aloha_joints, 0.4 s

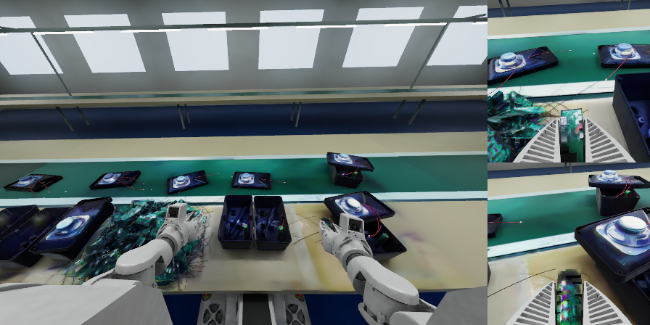R joints -124 1 -1 -155 10 -45 -21, 232 -288 114, 79 -22 -57, -27 -96 0, 32. L joints 115 5 -4 -154 -7 54 1, 278 239 117, 82 -2 -57, -3 -100 -1, 30. Base. Camera -116 28 654, 83 2 -56, 1 -100 -2
[2.000, 0.087, -0.069, -2.683, -0.115, 0.945, 0.021, 0.25, -2.160, 0.024, -0.022, -2.711, 0.183, -0.785, -0.367, 0.27, 0.000, 0.000, 0.000]

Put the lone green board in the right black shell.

[2.020, 0.078, -0.072, -2.718, -0.117, 0.933, 0.027, 0.21, -2.188, -0.008, -0.004, -2.764, 0.192, -0.790, -0.339, 0.22, 0.000, 0.000, 0.001]
